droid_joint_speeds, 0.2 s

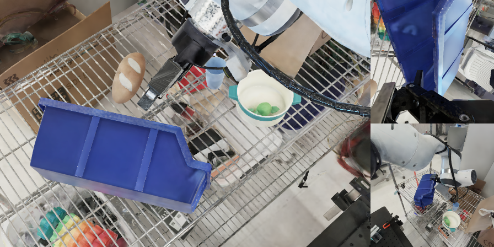R joints 5 47 -11 -84 63 108 -62, 702 141 186, -1 77 -64, -43 57 70, 88. Camera 337 332 855, 38 -28 -88, -60 -80 0

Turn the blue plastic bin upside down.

[0.65, -0.83, -0.11, -0.99, -0.23, 1.45, -0.26, 0.00]
